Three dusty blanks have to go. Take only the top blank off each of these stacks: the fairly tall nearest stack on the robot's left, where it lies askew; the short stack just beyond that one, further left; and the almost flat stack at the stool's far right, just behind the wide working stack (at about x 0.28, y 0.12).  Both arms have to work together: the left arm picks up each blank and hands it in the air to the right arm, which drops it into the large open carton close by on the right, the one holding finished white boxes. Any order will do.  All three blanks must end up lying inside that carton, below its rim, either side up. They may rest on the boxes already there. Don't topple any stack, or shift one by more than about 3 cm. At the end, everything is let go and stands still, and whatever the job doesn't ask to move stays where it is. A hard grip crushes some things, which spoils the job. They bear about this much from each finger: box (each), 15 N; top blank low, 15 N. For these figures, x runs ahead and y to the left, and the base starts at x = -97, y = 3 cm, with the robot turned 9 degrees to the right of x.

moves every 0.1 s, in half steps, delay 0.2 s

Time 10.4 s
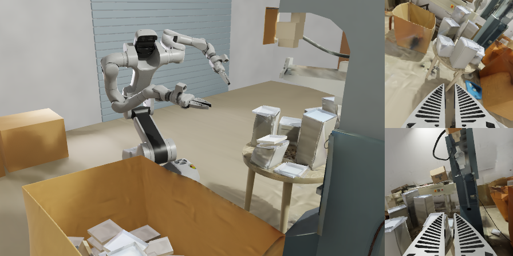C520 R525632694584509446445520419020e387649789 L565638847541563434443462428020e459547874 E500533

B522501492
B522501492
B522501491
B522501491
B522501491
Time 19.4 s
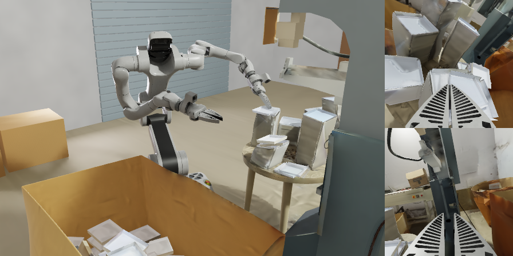C520 R535632636574509433433520429020e415649753 L619653748537563431439461431001e515560829 E500533

R504486495 L479442454
R504482489 L459452416496502501500
R505484483 L446468391491504501500
R507496477e508514469 L444482376483508501500
R507512471e502516465 L446488370475510499500
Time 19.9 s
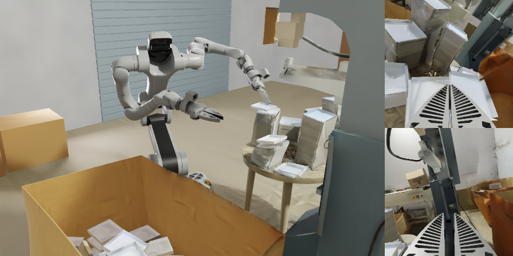C520 R536630635574509433433520429020e416649752 L613643735536561430438459433001e513557828 E500533

R506524475 L445494366470512497500e512600516
R504522480499498502500 L446494364468512496500e515620513
R504518487 L448492363466510494500
R503516490 L450490363466510489500
R502512494 L452488366469508486500
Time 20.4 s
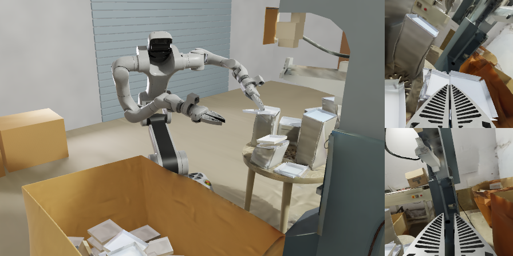C520 R538632630574509433433519428020e418651746 L598644702529545416433447448001e515576830 E500533

R500508494 L452488366469506484500
R499504496e491508489 L452486366472504483500
Re489508488 L455484369474502483500
L454484371478502483500
L458488374480500483500e512626420
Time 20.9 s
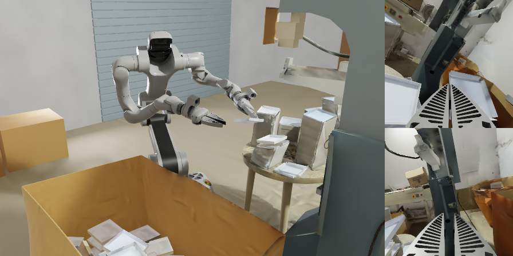C520 R538635629574509434434519428020e417652745 L583646668527521406424445466001e519608824 E500533

L465488391486498485500e505606422
L477488407488496490500
L486492437492496493500
L495494461495498496500
L503496484
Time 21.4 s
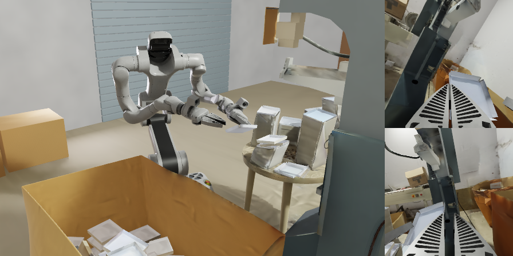C520 R538635629574509434433519428020e417652744 L572646640528506404417451473001e522634808 E500533

L505498497
L504502501
L504502501
L504502501
L504502501
L504502501
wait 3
R509502490
R518504483
R530504470503502503500
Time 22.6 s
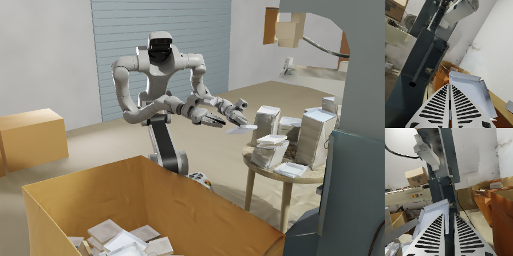C520 R538635629574509434433519428020e417652743 L571645637529504404417451473000e523637804 E500533

R541506462505504504500
R536504465
R527502475e515506459
R519502481e502510459
R518502483
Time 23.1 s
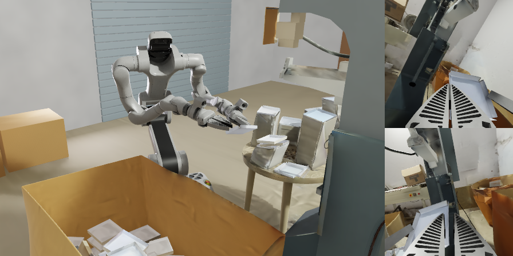C520 R546636622573512433432520430020e425652737 L571645637529504404417451473001e523637804 E500533

R513500492498498499480
R505500497500500500480
hold
hold
hold
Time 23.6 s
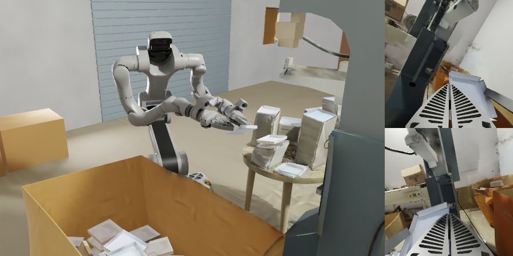C520 R549636619573511433432520429001e426653732 L571645637529504404417451473000e523637804 E500533

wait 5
L500500500500500500530
L500500500500500500530
L500500500500500500520
hold
hold
hold
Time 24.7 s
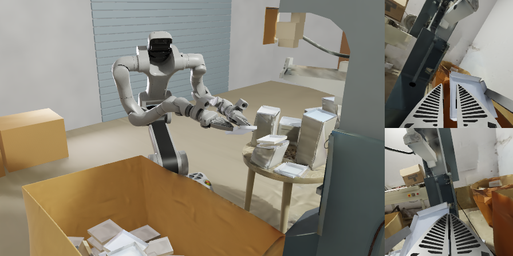C520 R548636619573512432431519430001e426653732 L571645637529504404417452473029e523637804 E500533

hold
L498500514
L496498528
L500490561
Re488508484 L508486588
R491498489e485512474 L532482613504496501500
R479494475 L554478623506494502500
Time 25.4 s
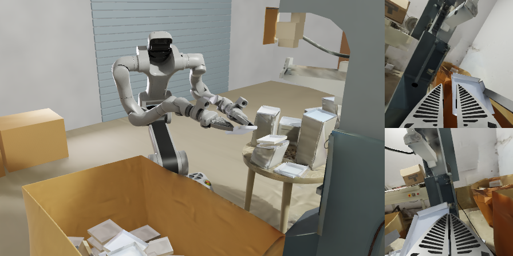C520 R549637619573512433432520430001e426653731 L573643645529504404417452473029e520630810 E500533

R453490443499502502499 L565474621508492502500
R437486426501502504499 L573474615509492505500
R421480404498504506499 L578474608511490505500
R412478393498504506499 L581480605513490506500e477428526
R405476387500504506499 L583482605513488506500e481432519
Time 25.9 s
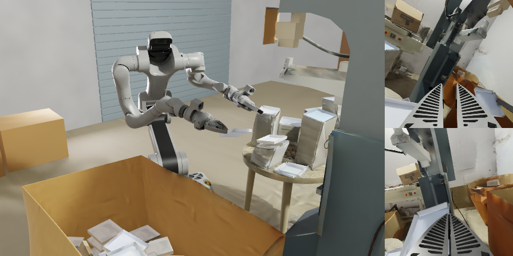C520 R539636607572514432431519430001e424655723 L591634675536508407420452465029e512608825 E500533

R407474389500502506499 L584484606514486509500
R407474389498502506499 L581492611515486511491
R405478387498504506499 L575504615515486511491
R403484386500504506499 L568516624515484511500e484446505
R403486388500502506499 L563524628515482513500e482454503
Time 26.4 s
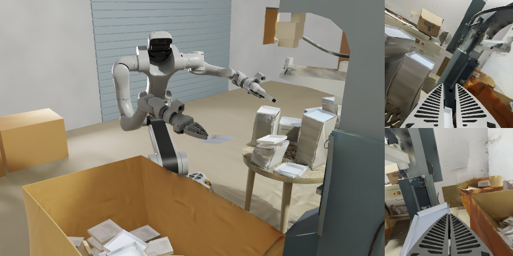C520 R514632579569519430428515432001e421655703 L615627703548519414428453449022e509589830 E500533

R401488388500504506499 L556536630514482515500
R397492386500504508499 L549546632514482515500
R396498390498504508499 L540554634514482515500
R390500388498504506499 L534560634514482517500
R389506392500504506499 L526566632514482517500
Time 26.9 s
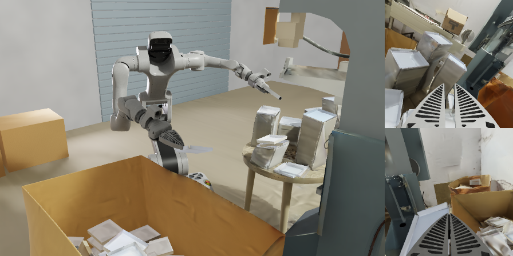C520 R489632551567524429426512434001e412650681 L631635737558535426443453433019e506577831 E500533

R383510391498506506499 L521570628514482517500
R382524401498506506499 L512580625512484516500e504502501
R378536406500506506499 L508586624512486514500e508512500
R378558422500506508499 L503578604509490513500
R379572437498506508499 L501568586505492510500
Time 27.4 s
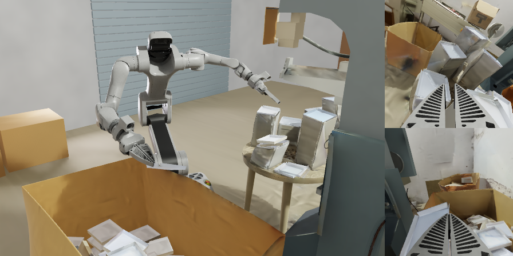C520 R463640527564528428424509436001e400643667 L638652771563550441461456419019e506573831 E500533

R403582468498506506499 L499548556502494507500
R422580488499506504499 L498530533
R451564502 L496516511
R468542503499502502499 L497506501
R483514501 L497502495
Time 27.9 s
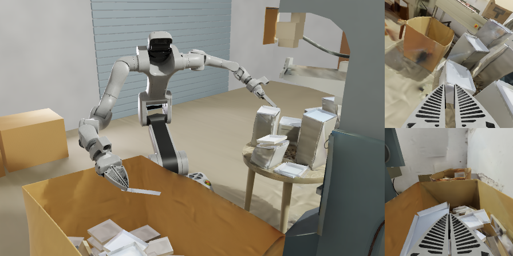C520 R441659518560531427422506438001e392641666 L639664788564556447468457416019e509575831 E500533

R489500496 L497502495
R491494495 L497502495
R491492495 L497502495
R491492495 L497502495
R492492493
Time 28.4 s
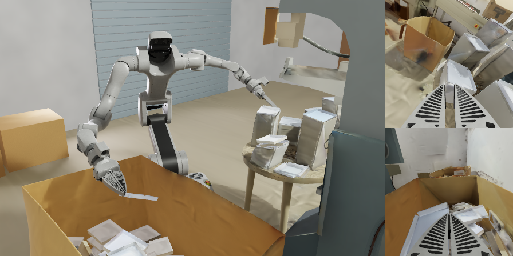C520 R439664519560532427422505438001e391642667 L639664788563556447468456416019e509575831 E500533

R494494494
R495494496
R497496497
hold
hold
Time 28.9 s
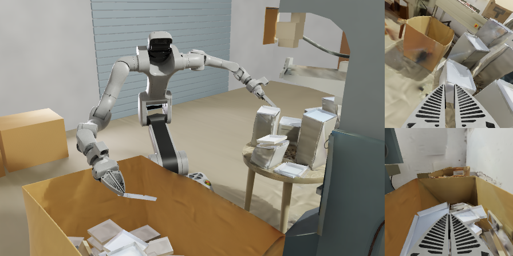C520 R438663518560531426421505439001e391642667 L638665788563556447468456416019e509575831 E500533

hold
R500498500500500500540 L512504495
R500498500500500500540 L523508488
R500498500500500500536 L549520477502496501500
R502500501500500500515 L570528469503494503500
R493494508500500500506 L576530457
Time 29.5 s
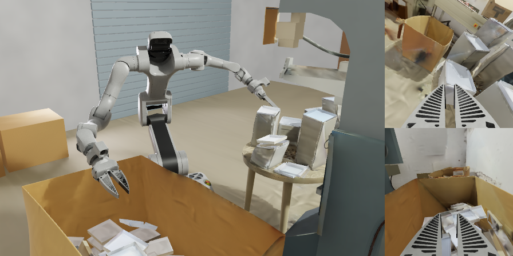C520 R438663518559531426421505439039e390642667 L642666786563556447468457416019e512577831 E500533

R486488517 L573536454499498502500
R476472530 L558534461
R473454540 L543524469
R476440538 L533518483
R479436533 L527518487
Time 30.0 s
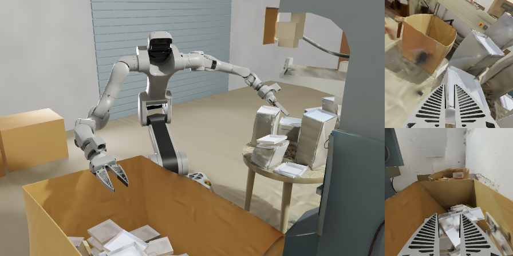C520 R435656522559530426421505439048e387643669 L658674777564558449471457415019e527584828 E500533

R485452521 L521516492
R492472512 L517514493
R498490508 L511510497502498501481
R499498504 L506504502502498501481
L503500505
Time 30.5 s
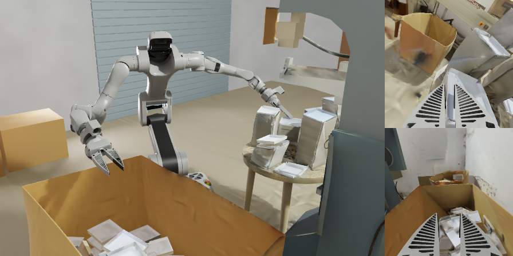C520 R431644527559531426421505439048e382642671 L663678773564558449471457415011e532587826 E500533

R499504502
R499504502
R499504502
hold
hold
hold
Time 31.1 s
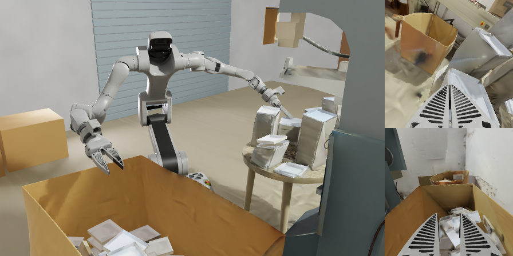C520 R431644527559531426421505439048e382642671 L663678773564558449471457414001e533587826 E500533

hold
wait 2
R504496501500500500471 L498490506
R509492505500500500471 L498476512
R520484510500498500487 L497446522
R531478516 L493422529
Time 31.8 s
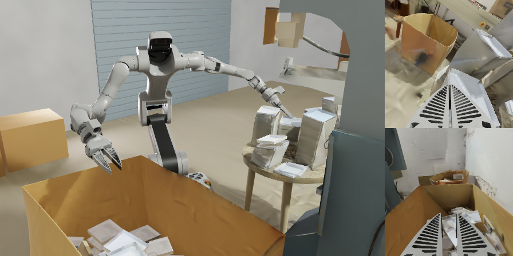C520 R431643528559531426421505439025e382642671 L664676775564558450472457414001e532585826 E500533

R545470522499494497500 L485396529
R560462529497492497500 L478378525
R572460537499492497500 L465380491499502502500
R585462543499492497500 L455388463e451458508
R589464544497492495500 L446412425498508499500e453484509
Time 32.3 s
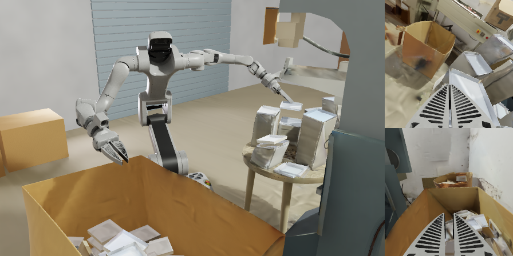C520 R440637533562530428423505436018e384643671 L662650779565557449471456415001e527573828 E500533

R591466545497490495500 L442436398492512498500
R592472547499490497500 L439454380488512498500
R592474547499492497500 L438466376489512496500
R592476547497492495500 L437476372487514494500
R594478548497490495500 L437480372485514493500
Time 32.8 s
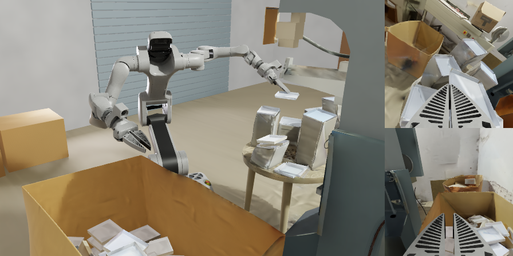C520 R461629544567527431428506431018e391645672 L648631756561553441465452420001e518570830 E500533

R593484550497490495500 L435488371483512495500
R592486549497490495500 L436490369483512495500
R592490549499492497500 L436492369483512495500
R592494549499492497500 L434494369481512492500e502586494
R590492547497492497500 L434496369481512492500e504596489
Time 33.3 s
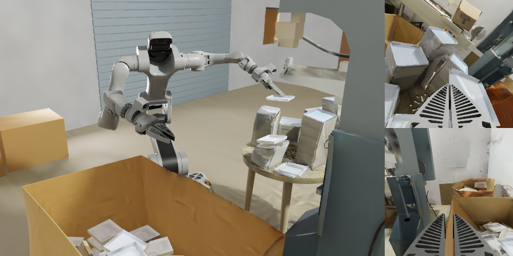C520 R483625556573523436433507426018e401648675 L632628724555544429454445431001e514581831 E500533

R588494546497492495500 L436494369481512492500
R588496546497492495500 L436496369481510492500
R588498546497492497500 L436496369481508492500
R588500546497492497500 L435494371481508492500
R588500546499492496500 L435492371481506492500
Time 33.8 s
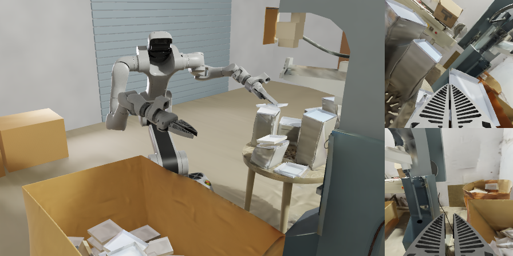C520 R506624568578520441439508421018e410650680 L614631691549531419445438443001e516602826 E500533

R579504541499494496500 L435492371481504492500e520612437
R572504537499494497500e517502514 L437488372481504492500e517612426
R558506530e512502510 L439486372481504492500
R547502525499496497500 L441488373481502492500
R533498516 L442490375483500495500
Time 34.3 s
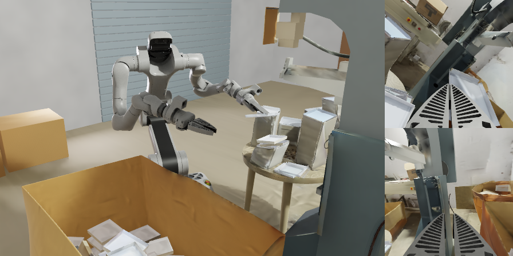C520 R525625579582518446444509418018e416651684 L596635658545519413439435454001e521627812 E500533

R522500509 L444492376484498497500
R513502504 L444492376487498496500
R508500502 L446492377487498496500
R504500501 L446494377487496496500e480560376
L444494376489496496500e470552373
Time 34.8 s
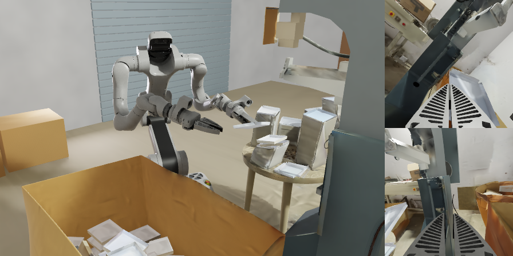C520 R531625582583517447445510417018e418651685 L578638625545508411436433462001e523648787 E500533

R504500501 L452492391490496499500
R504500501 L460492406490496499500
L476490436492498500500
L485488460
L491486481
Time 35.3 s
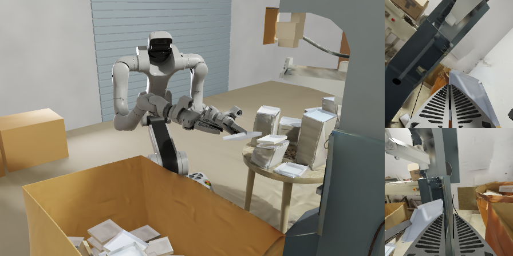C520 R531625582583517447445509417018e418651686 L565641599547502411435433465001e519658762 E500533

L496488492
L499488497
L499488497
L498492499
L500494500
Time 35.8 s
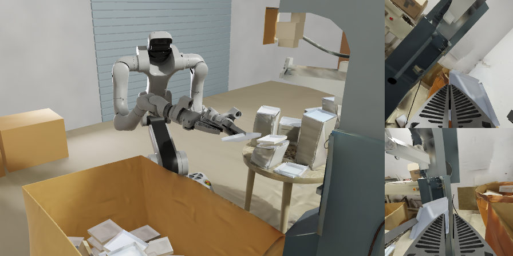C520 R531625582583517447445509417018e418651686 L564640595547501412435432465001e518659757 E500533

hold
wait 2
R511500493498498499500
R523500486
R539500476500496500500
R551500470
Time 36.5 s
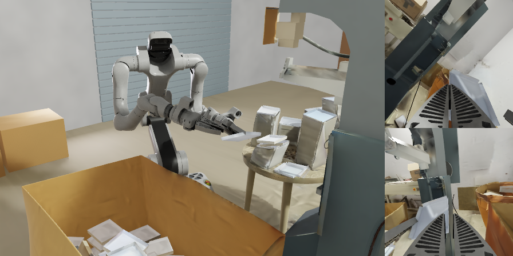C520 R533626581583516447445509417018e419651685 L563639595547500412435432466001e518659757 E500533

R544496474
R533494483
R523496486
R521498488
R513496493498498499481
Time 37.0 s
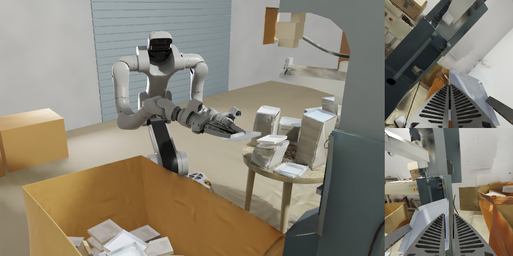C520 R542627575584517448446509416018e424647680 L563639595547500412435432466001e518659757 E500533

R504496499498498499481
hold
hold
hold
hold
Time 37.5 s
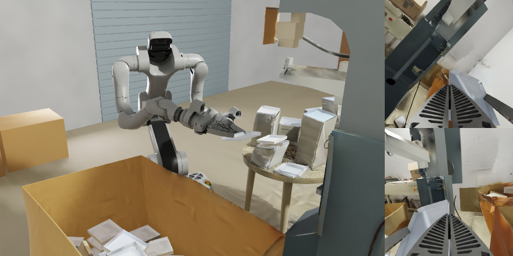C520 R544627574584516449447509416001e425646679 L563639595547500411435432466001e518659757 E500533

hold
hold
hold
hold
L500502500500500500530
L500500500500500500530
L500502500500500500520
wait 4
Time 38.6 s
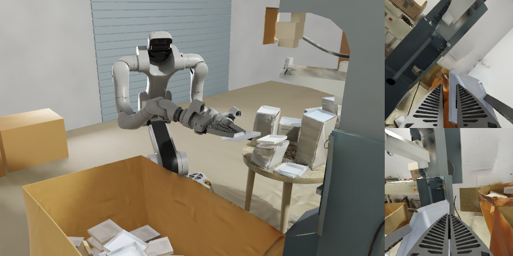C520 R544627574584516449447509416001e425646678 L563639595547500411435432466029e518659757 E500533

R497506489
R494512477
R473516446
R451516420
R426508400501504503499 L503504499506502502500
R411500389503508505499 L505508497510506503500
R399486387505512506499 L513516493520514508500
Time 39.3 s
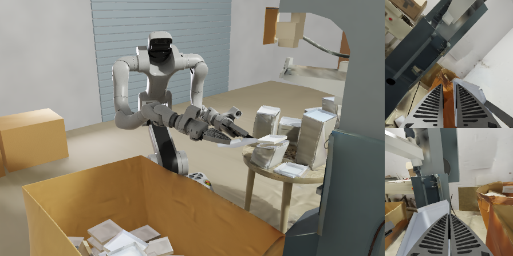C520 R538631563584517449447509416001e422644673 L564639595546500411435432466029e519658757 E500533

R397480393506512506499 L518526489530520511500
R394476396508512509499 L519528485537526509500
R393474398508514509499 L522532484541528509500
R389478399508516509499 L528532485544528507500
R386486402508516509499 L534534485546528508500
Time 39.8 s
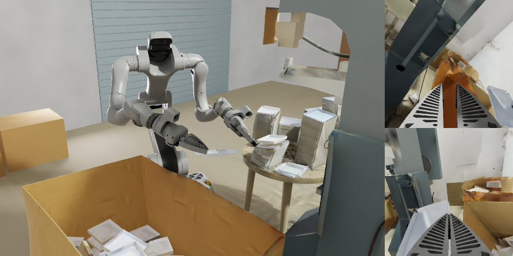C520 R512629535578525442439509422001e416634659 L569649594532527409437434459029e531656752 E500533

R379500412509516511499 L541534488546526506489
R370512418509518511499 L549536490546524502489
R366532431507518511499 L560540496546520500495
R367548444507518511499 L597566519556514494500e675270475
R370566460510516509499 L632570539560506487500e620274443
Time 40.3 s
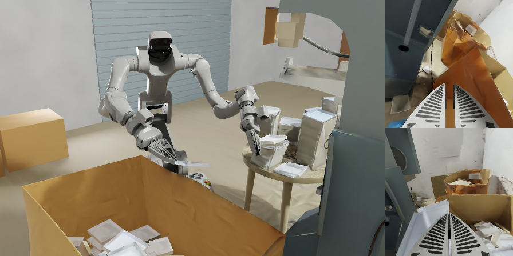C520 R483630514566537435428509431001e410622648 L570661591505562421431445453017e556639732 E500533

R373576471508516509499 L646544541554502481500e560312416
R379588486506514508499 L619520541545502476500
R384604497508512509499 L585516543539502474500
R400598505506510508499 L574510552533498468500
R415588509505508506499 L564504557528496463500
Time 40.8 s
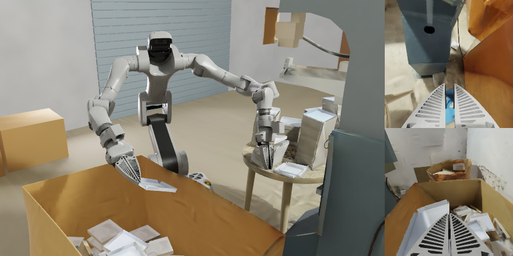C520 R452648506554546430419507442001e400623648 L589684604508592461422482441017e578596717 E500533

R443564509503506503499 L557498566526494456500e492366466
R462544507 L554496575526492449500e472354449
R482520503 L552492589524490443500e447342429
R491510501e506504502 L557486601523488434500e405334400
R496502501 L563478607522486429500e375348382
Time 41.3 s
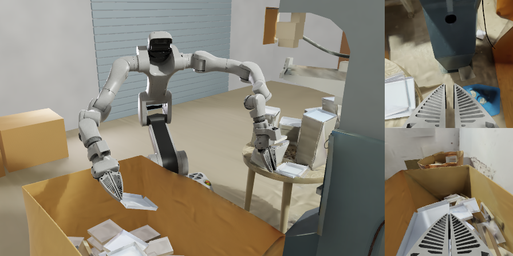C520 R437663507549550429416506446001e395628652 L597693618530594483421515440017e575575706 E500533

R503506503 L582468615519484424500e349372374
R501506503 L596452601514484429500e361402396
R499504502 L597438572506488439500e384432422
L562438521499496462500e429460459
L510468488497502489500
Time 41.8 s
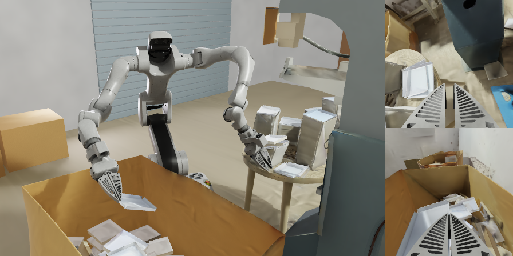C520 R437664507549550428416506446001e395628653 L602697636561580499436548440017e559558689 E500533

L499492497
L501498504
L501500504
L500500506
L501500504
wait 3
R500500500502500501540 L511508499502498501500
R500500500502500501540 L522516496
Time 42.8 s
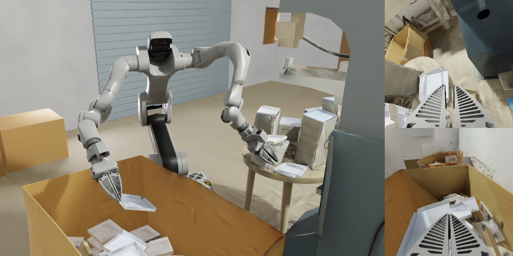C520 R437664508549550428416506446001e395628653 L606691637569573499442554439017e551555684 E500533

R503498499500500500536 L542538494503494505500
R502498501500500500515 L561554494505488510500
R495492509500500500506 L557556497504490508500
R488482517 L544552499
R479460527 L527540500e512544502
